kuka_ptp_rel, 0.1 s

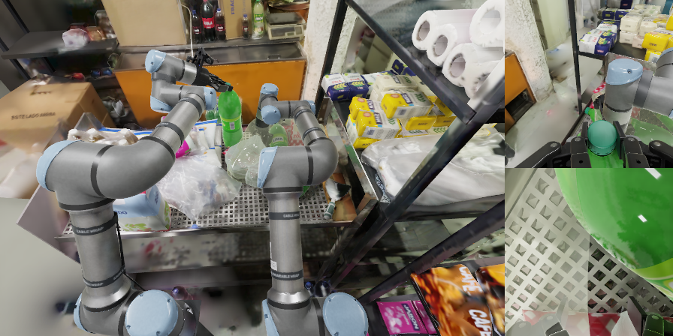R joints 93 -34 47 -100 -81 49, 812 -31 52, -5 15 -99, -72 -69 -7, 70. L joints 82 -61 70 -143 -130 34, 795 97 392, 43 -71 -56, -86 -51 0, 31. Camera -120 -25 940, 65 2 -76, 1 -100 -2

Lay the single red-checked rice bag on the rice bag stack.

R: GRIP(70.3)
L: PTP_REL {A1 0.25, A2 1.23, A3 -2.16, A4 1.78, A5 -0.65, A6 0.89}
L: GRIP(0.0)
